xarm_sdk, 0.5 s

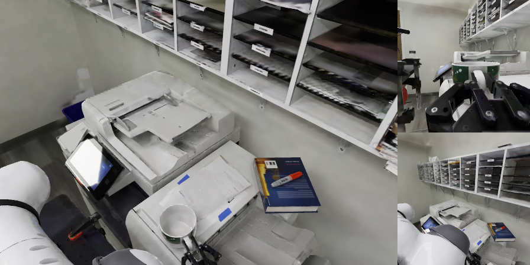R 353 -184 47, 32 92 21, 95 -33 0, 25. Camera 46 -489 864, 57 49 -65, 65 -76 0
arm.set_servo_cartesian([353.3, -184.0, 46.8, -0.7, -77.8, -108.3])
arm.set_gripper_position(243)

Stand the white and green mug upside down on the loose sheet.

arm.set_servo_cartesian([354.2, -184.1, 60.7, 0.2, -77.3, -109.2])
arm.set_gripper_position(3)
